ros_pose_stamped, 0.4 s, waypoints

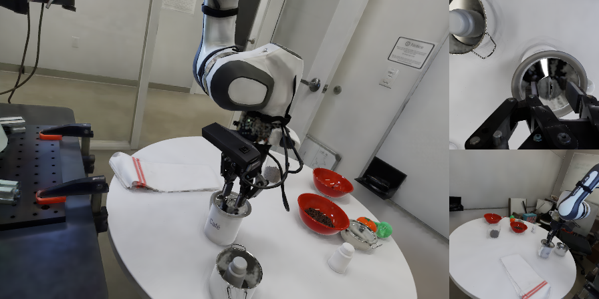R 492 -129 116, 0 0 -100, -19 98 0, 41. Camera 123 -516 476, 56 72 -42, 83 -48 28
pose: {position: {x: 0.4923, y: -0.1291, z: 0.1159}, orientation: {x: 0.096, y: -0.995, z: 0.001, w: 0.000}}
gripper: {position: 0.0405}

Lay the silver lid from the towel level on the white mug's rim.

pose: {position: {x: 0.4868, y: -0.1273, z: 0.1599}, orientation: {x: 0.101, y: -0.995, z: 0.000, w: 0.001}}
gripper: {position: 0.0392}
